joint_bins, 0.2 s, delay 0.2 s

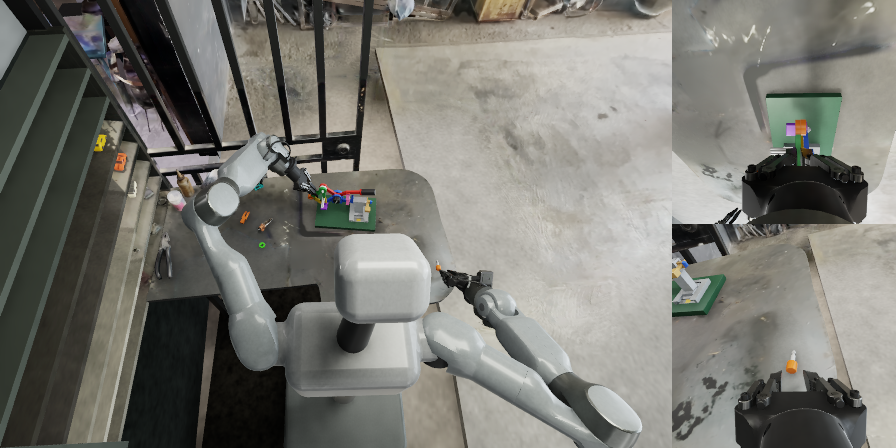R joints 9 -39 -74 138 92 -18 3, 305 -363 48, 65 19 -74, 6 -98 -21, 32. L joints -56 -68 118 -60 99 7 -69, 587 96 143, -10 -54 -84, 99 -13 -4, 7. Camera -184 39 1283, 49 -1 -87, -2 -100 0

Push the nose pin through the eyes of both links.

131 136 120 131 135 135 149 91 128 128 128 128 128 128 128 0
